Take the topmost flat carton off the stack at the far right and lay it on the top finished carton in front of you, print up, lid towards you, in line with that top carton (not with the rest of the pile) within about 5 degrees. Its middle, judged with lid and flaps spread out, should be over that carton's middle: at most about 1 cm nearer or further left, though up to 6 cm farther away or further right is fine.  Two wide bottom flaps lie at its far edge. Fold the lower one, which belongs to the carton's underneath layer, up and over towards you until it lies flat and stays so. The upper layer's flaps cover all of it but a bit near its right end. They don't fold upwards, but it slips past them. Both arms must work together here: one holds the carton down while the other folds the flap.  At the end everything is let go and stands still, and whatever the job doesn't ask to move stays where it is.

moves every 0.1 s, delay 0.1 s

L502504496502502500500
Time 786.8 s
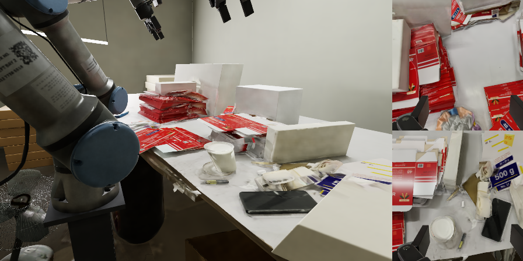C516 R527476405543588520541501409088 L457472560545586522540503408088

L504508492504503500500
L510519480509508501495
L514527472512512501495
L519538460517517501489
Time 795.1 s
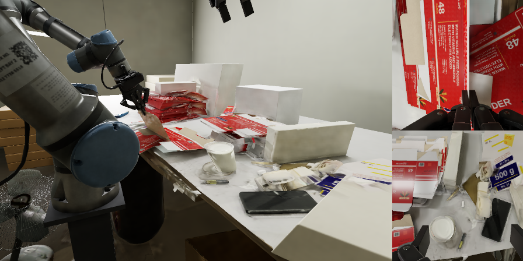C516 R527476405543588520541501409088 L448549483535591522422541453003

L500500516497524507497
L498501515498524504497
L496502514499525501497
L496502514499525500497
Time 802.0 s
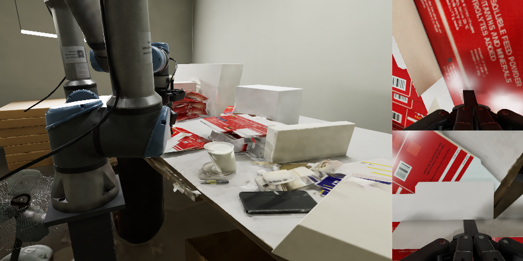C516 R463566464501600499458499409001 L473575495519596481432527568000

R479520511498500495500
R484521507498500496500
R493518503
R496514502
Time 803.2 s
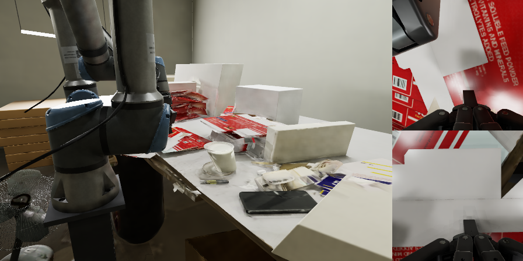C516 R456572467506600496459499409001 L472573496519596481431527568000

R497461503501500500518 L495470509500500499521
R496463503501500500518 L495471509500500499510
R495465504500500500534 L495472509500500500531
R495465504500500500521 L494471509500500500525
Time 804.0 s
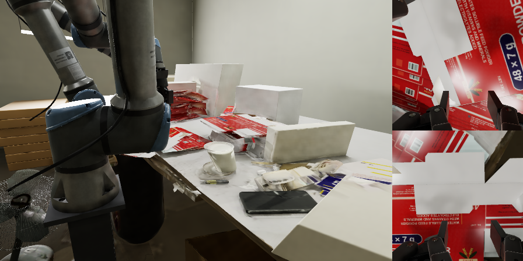C516 R453547468507600497459500409052 L467553501519596480432527568050

R495472503500500500525 L496476507500500500523
R497478503500500500511 L497482506500500500512
R499489502500500500508 L499491503500500500507
R499494501 L499496502
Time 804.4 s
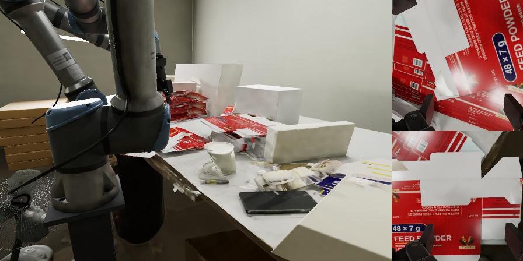C516 R452538469507600496459500409079 L466546504519596480432527568078

hold
hold
hold
hold
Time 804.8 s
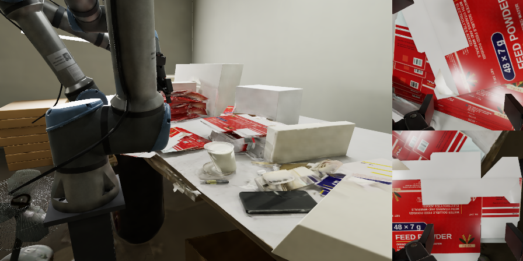C516 R452537469507600497459500409079 L466545504519596480432527568079

hold
hold
hold
hold
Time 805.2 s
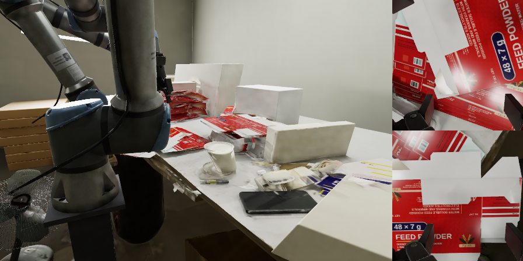C516 R452537469507600497459500409079 L466545504519596480432528568079

hold
hold
hold
hold
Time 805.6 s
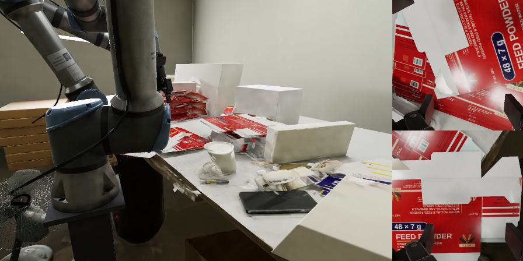C516 R452537469507600497459500409079 L466545504519596480432528568079

done
